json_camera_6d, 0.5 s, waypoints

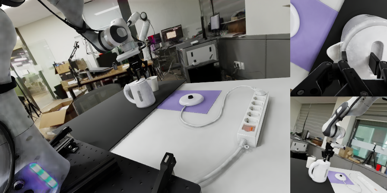R -17 -112 877, 40 87 30, -90 30 33, 41. Camera 382, -28 -90 -34
{"arm": {"position": [-0.017, -0.112, 0.877], "rotation": [-0.200, 0.402, -0.893, -0.895, 0.296, 0.334], "gripper": 0.041}}

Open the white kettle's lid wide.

{"arm": {"position": [-0.031, -0.130, 0.866], "rotation": [-0.217, 0.405, -0.888, -0.710, 0.559, 0.429], "gripper": 0.002}}
